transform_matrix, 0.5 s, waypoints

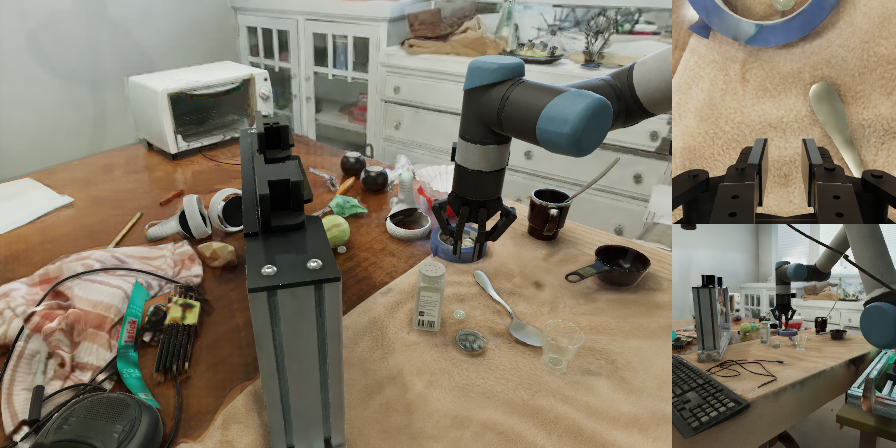R 630 0 73, -1 1 -100, -86 -51 0, 20. Camera 316 595 498, 63 -59 -51, -69 -72 -2
matrix: 0.512 -0.859 -0.007 0.630 -0.859 -0.512 0.006 0.000 -0.008 0.003 -1.000 0.073; gripper: 0.020

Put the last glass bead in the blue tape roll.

matrix: 0.091 -0.996 -0.002 0.586 -0.996 -0.091 0.004 0.071 -0.004 0.002 -1.000 0.070
